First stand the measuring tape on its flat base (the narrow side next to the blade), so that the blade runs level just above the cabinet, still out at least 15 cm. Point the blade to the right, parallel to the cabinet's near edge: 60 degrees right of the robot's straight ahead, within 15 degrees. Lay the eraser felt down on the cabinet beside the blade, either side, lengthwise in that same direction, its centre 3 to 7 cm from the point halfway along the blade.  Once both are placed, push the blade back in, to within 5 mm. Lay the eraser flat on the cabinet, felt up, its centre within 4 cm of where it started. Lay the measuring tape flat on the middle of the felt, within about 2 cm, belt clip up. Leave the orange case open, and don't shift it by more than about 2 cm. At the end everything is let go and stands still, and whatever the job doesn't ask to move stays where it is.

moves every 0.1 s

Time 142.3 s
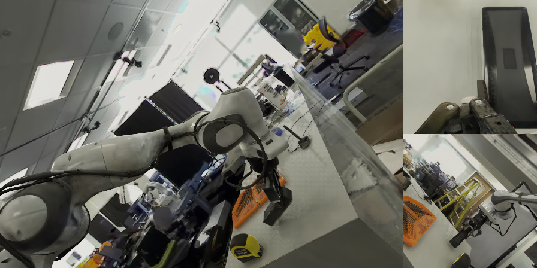C504 R488594414464592518544500590048e410487356

R476480511489502477490
R478482510489503477490
R478482510490503476490
R479483510490502476490
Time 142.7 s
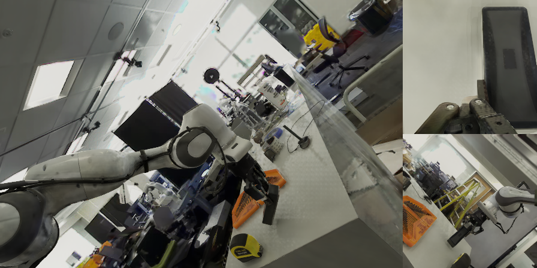C504 R484590419489599504543501590048e398479354

R479483511490502476490
R479483511490502477490
R481484511491502477490
R483485511491502477490
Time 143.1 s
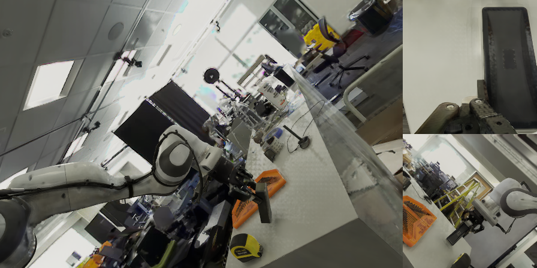C504 R480586424516598492542501591048e390476352

R484486511491503476490
R485486511491503476490
R486487511491503476490
R487488511490502476490
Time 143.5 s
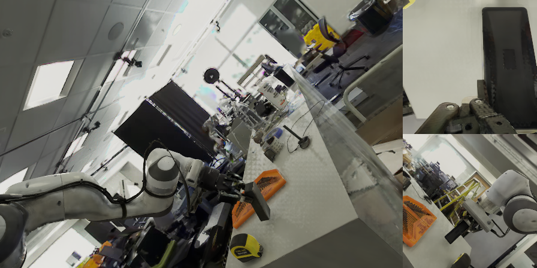C504 R475583429540590482541500591048e384475353

R489490510489503476490
R491492508488503476490
R496495504491504482490
R501500501494504487490
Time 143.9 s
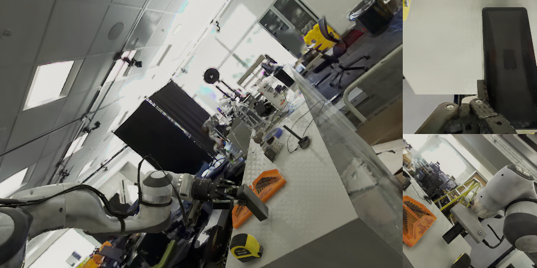C504 R470582433558578476539500592048e380476356

R506501499496505491490
R508501497497505493490
R507500498497505494490
R506500500497504494490
